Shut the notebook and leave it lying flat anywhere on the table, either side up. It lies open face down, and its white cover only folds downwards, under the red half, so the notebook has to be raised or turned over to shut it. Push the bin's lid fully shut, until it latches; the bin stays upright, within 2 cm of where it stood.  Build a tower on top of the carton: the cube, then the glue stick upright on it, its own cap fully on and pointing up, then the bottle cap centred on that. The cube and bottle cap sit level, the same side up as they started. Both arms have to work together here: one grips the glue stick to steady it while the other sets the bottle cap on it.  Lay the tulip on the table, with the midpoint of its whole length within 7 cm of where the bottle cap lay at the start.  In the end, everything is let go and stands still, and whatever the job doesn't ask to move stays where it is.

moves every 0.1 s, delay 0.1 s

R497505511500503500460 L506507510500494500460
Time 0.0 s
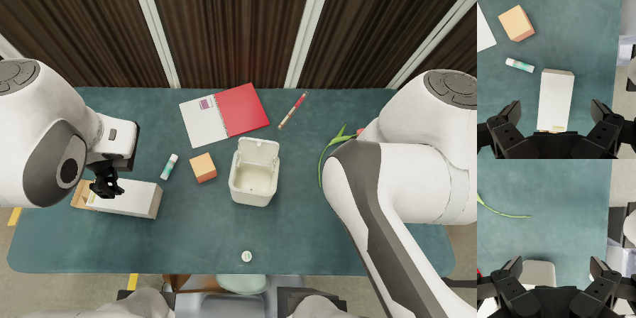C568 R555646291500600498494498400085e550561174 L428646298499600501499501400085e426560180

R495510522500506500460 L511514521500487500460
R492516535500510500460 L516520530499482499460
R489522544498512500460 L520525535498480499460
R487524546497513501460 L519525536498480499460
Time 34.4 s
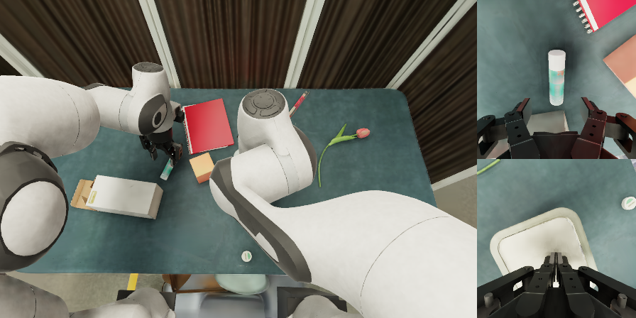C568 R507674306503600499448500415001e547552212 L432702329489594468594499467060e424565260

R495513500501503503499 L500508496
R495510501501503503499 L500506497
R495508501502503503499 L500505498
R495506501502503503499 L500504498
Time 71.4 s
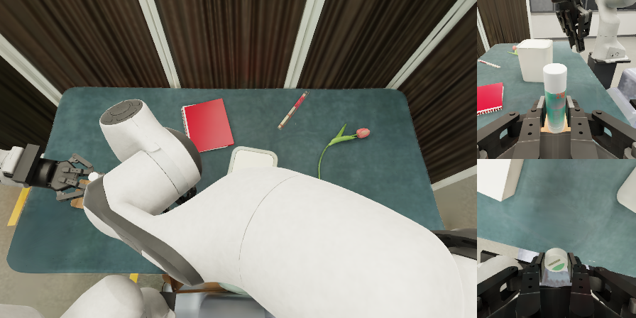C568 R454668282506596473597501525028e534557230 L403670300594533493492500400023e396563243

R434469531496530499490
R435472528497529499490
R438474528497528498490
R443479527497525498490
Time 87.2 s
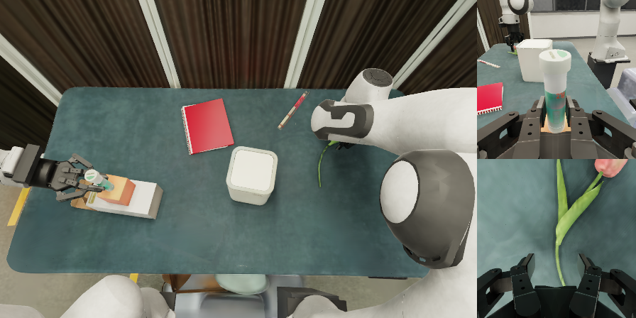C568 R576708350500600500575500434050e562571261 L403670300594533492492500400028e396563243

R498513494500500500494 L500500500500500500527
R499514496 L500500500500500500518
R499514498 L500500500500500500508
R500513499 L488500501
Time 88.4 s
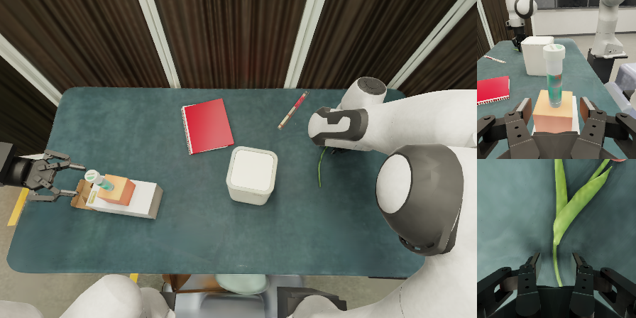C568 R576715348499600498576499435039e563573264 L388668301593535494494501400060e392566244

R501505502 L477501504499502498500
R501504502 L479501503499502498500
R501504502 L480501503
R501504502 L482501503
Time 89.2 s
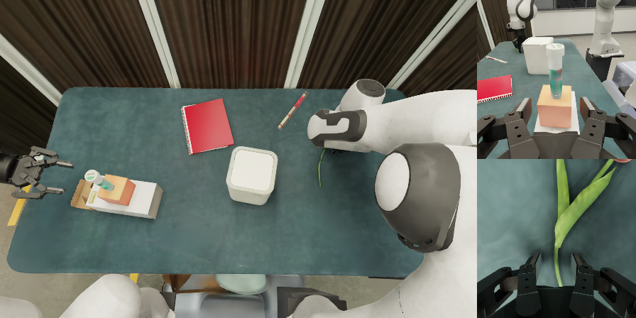C568 R576716349499600500576500435039e563574265 L381666302593535493492502400060e388568246

L490504501
R501499498 L491504501
R501499498 L492504501
R501499498 L492504501
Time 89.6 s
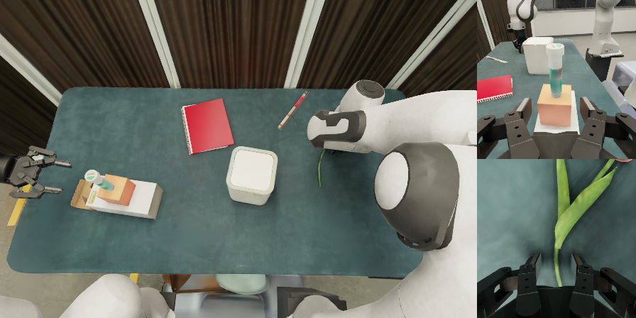C568 R576717349500600500576500435039e563574265 L380666302594535493492502400060e387569246

L493504502
L495504502
L498502502
hold
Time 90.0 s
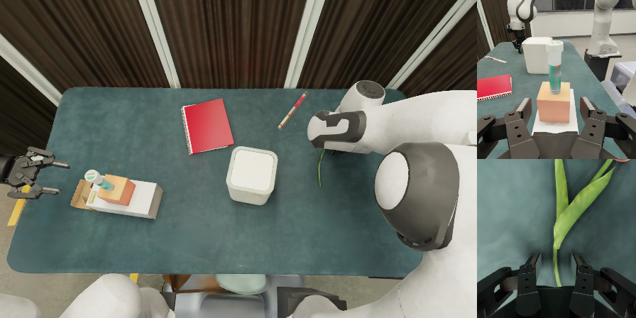C568 R576717348500600500575500434039e563574265 L378667302594534492492501400060e385571247

L502498501
L502498501
L502498500
hold
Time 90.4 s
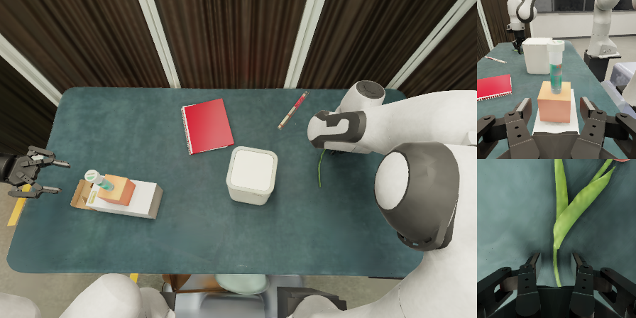C568 R576717348500600500575500434039e563574265 L378667303594533492491500400060e385571247

hold
R499498500
R499498501
R499499501
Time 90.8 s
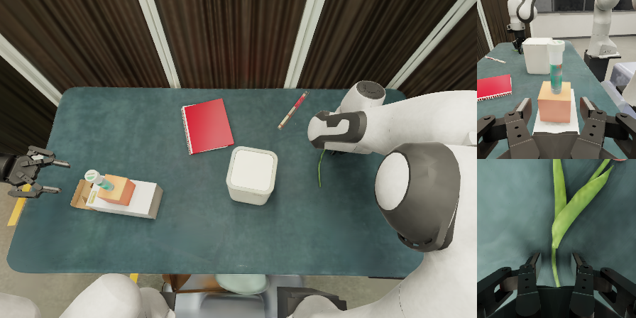C568 R576717348500600500575500434039e563574265 L378667303594533492491500400060e385571247

hold
hold
hold
L502500499
L502501499
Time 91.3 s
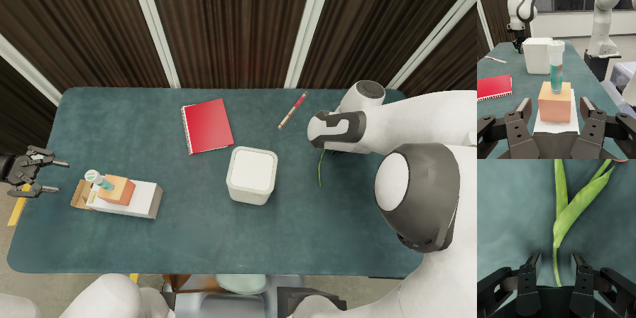C568 R576716348500600500576500434039e563574265 L378666303594533492491500400060e385571247

L501501499
hold
hold
R499500500500500500460
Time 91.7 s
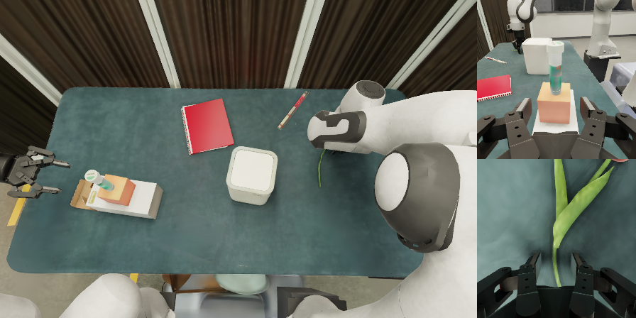C568 R576716348500600500576500434039e563574265 L378666302594533492491500400060e385571247

R499500500500500500460
R500500500500500500463
R500500500500500500472
R500500500500500500481
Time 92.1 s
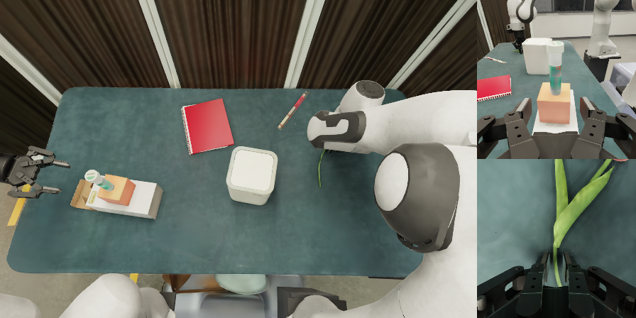C568 R576716348500600500576500434014e563574265 L378666302594533492491500400060e385571247

R500500500500500500490
R500500500500500500494
R500500500500500500494
R500500500500500500494
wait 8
R498488497500501500494
R495476494500503500494
R485461481500506500494
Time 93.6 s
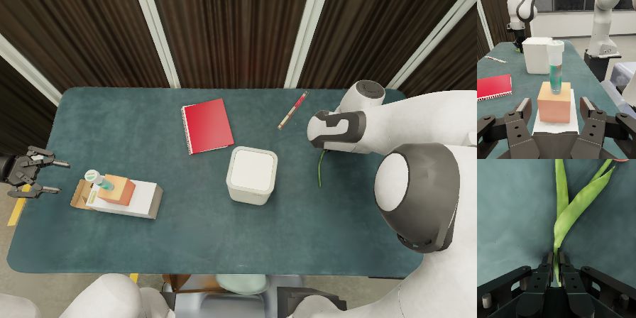C568 R576716348500600501575500434006e563573264 L378667302594533492492500400060e385571247

R475450468499509500494
R465446453499511500494
R458446443499512501494
R460454443499512501494
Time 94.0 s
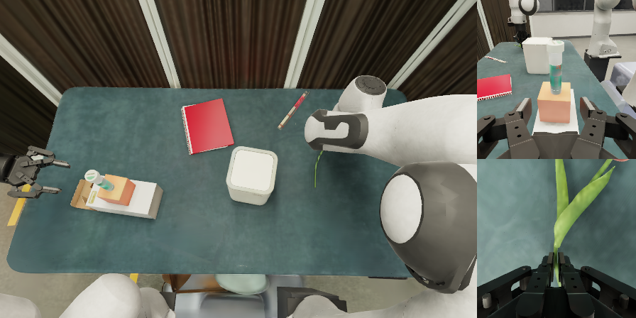C568 R570704342501600501569500428006e559566254 L378667302594533492492500400060e385571247

R463462445499511501494
R467468451499510502494
R476477463499508502494
R476479465499507502494
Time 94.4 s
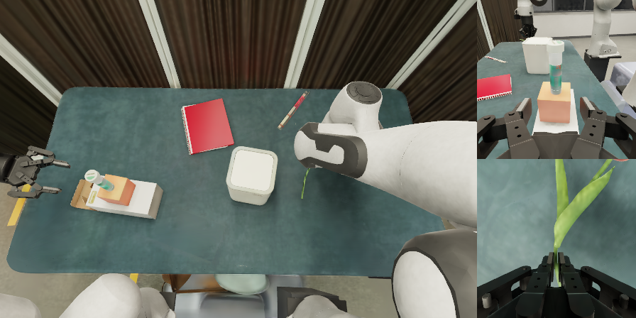C568 R559694329502600501561500421006e554557238 L378667302594533492492500400060e385571247

R475479465499508502494
R471477462499508502494
R475480468499507502494
R474479467499507501494
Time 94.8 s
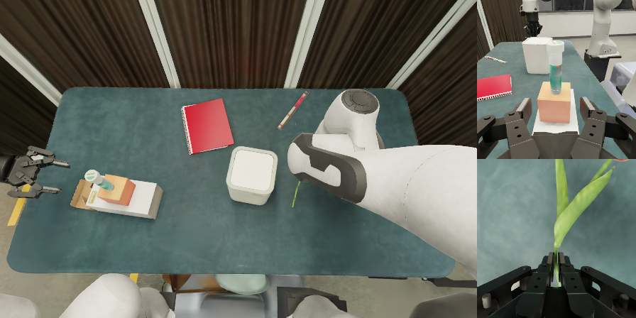C568 R553689320501600501556500417006e551554228 L378667302594533492492500400060e385571247

R473479465499507501494
R470479461499508501494
R474482468499507501494
R474482466500507501494
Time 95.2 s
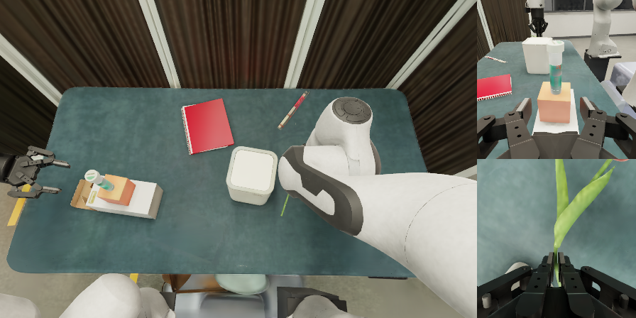C568 R546685311501600500550500413006e549553217 L378667302594533492492500400060e385571247

R472482465500507501494
R469482461500508501494
R474484468500506501494
R472486468500507501494
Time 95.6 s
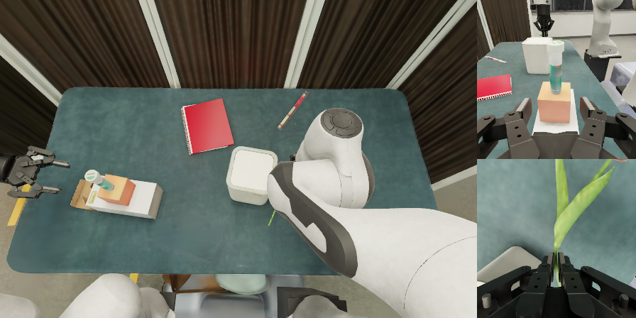C568 R538681302501600500543500410006e548553205 L378667302594533492492500400060e385571247

R470487467500507501494
R466488464499508501494
R472490470500506501494
R468493473500507501494
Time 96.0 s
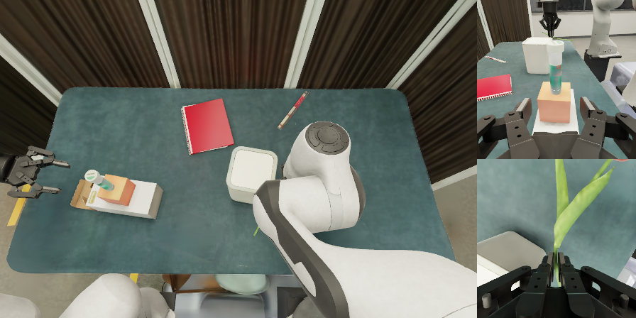C568 R530679294501600500537500407006e547554195 L378667302594533492492500400060e385571247

R465496475500507501494
R458498474499508501494
R467499480499506501494
R466503482499506500494
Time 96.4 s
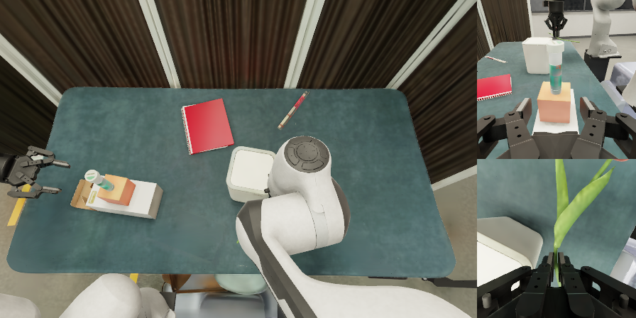C568 R520678287501600501530501405006e548555189 L378667302594533492492500400060e385571247

R464508484499507501494
R464510485499507501494
R460518485499507501494
R459524486500507501494
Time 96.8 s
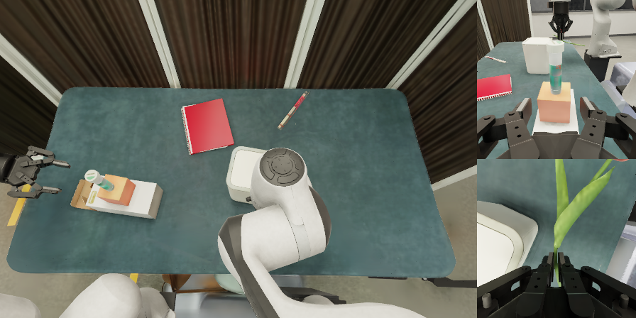C568 R511680282502600501524500403006e547556188 L378667302594533492492500400060e385571247

R466523490499506502494
R468527489499506502494
R469530488499506502494
R471533485499507502494
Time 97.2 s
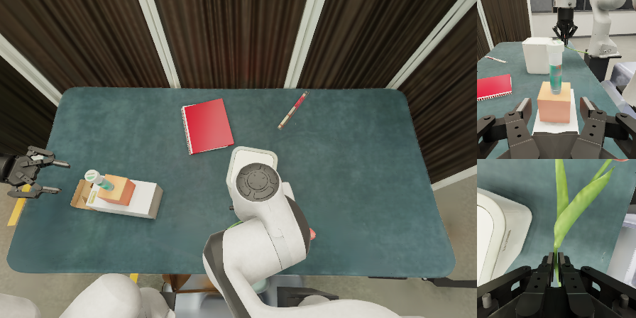C568 R503686279502600501517501402006e545555193 L378667302594533492492500400060e385571247

R472535483499507502494
R476534482499506502494
R479533483498506503494
R482530485498505503494
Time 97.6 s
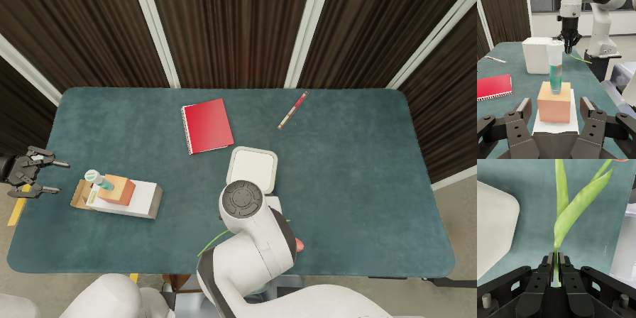C568 R498695274503600502511501401006e542554200 L378667302594533492492500400060e385571247

R484529486498505503494
R486527488499505502494
R488525490499505502494
R490523492499504501494
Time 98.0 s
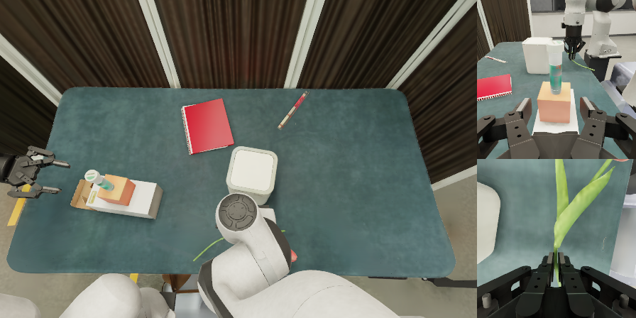C568 R495702270501600501506501400006e539553209 L378667302594533492492500400060e385571247

R492522494499503501494
R493521496499503502494
R493520496499503502494
R492518497499503502494
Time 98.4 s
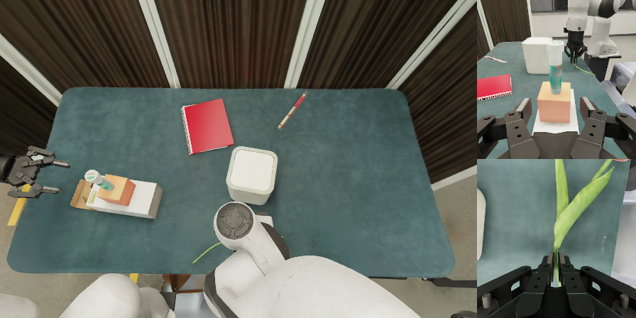C568 R495708267502600501502501400006e537554216 L378667302594534492491500400060e385571247

R492516497499502502494
R491512498499502503494
R491510499498501503494
R492510500499501503494
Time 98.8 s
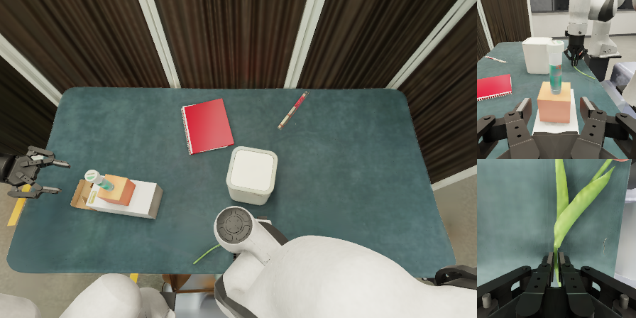C568 R495711266503600501501501400006e537555223 L378667302594534492491500400060e385571247

R492509502
R493510503499501503494
R493509503498501503494
R491508503498501503494
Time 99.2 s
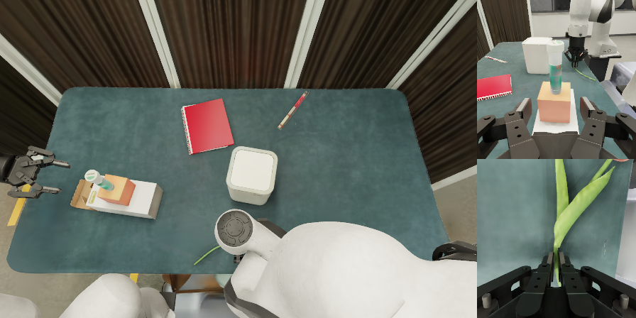C568 R495714266502600502501502400006e537555228 L378667302594534492491500400060e385571247

R489507503498500502494
R488506503
R488504504
R488503504
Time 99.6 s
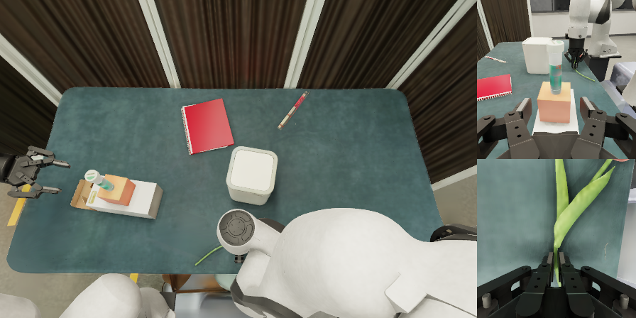C568 R496715265502600501500501400006e538556231 L378667302594534492491500400060e385571247

R489502505
R489501505
R489501505
R491501504
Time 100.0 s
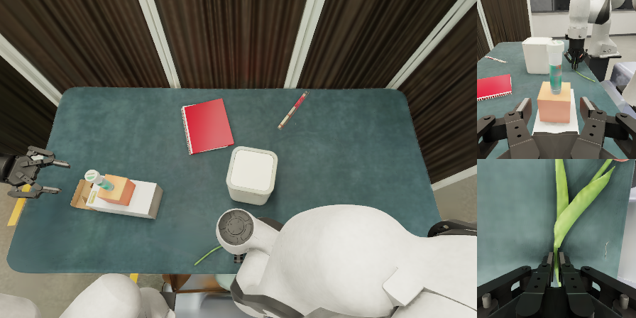C568 R495715266502600501500501400006e538556232 L378667302594534492491500400060e385571247

R493502502
R497502500
R499501500
hold
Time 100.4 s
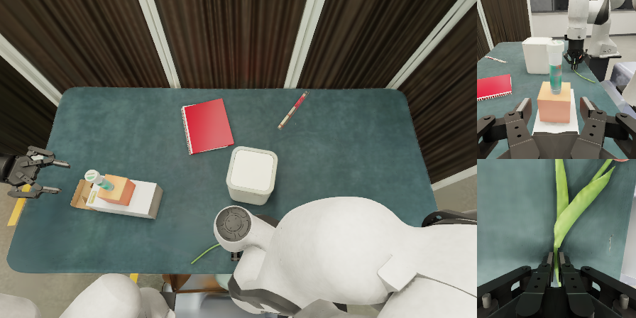C568 R493716266501600500500500400006e537557235 L378667302594534492491500400060e385571247

hold
hold
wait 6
R501499500501500500540
R501498500501500500540
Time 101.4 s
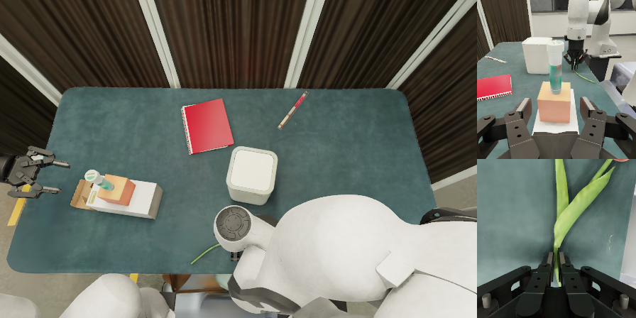C568 R493716266500600500500500400007e537557235 L378667302594534492491500400060e385571247

R501498500501500500540
R501498500500500500534
R502490499500500500525
R502481498500500500517
